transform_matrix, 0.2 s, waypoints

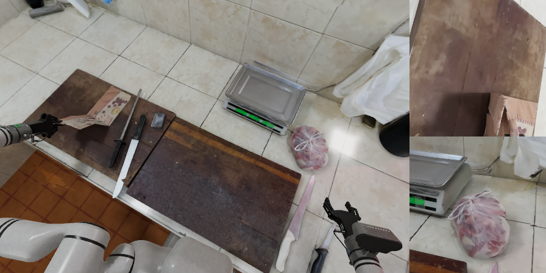R 435 -318 175, 79 22 -57, 28 -96 2, 62. L 222 714 194, 62 18 -76, 74 20 64, 9. Camera 130 24 927, 38 20 -90, 47 -88 0
right matrix: 0.548 0.281 0.788 0.435 0.174 -0.960 0.221 -0.318 0.818 0.016 -0.575 0.175; gripper: 0.062
left matrix: -0.275 0.736 0.618 0.222 0.961 0.205 0.184 0.714 0.009 0.645 -0.764 0.194; gripper: 0.009

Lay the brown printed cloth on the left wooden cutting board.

left matrix: -0.275 0.779 0.563 0.200 0.961 0.215 0.173 0.713 0.014 0.589 -0.808 0.164; gripper: 0.000
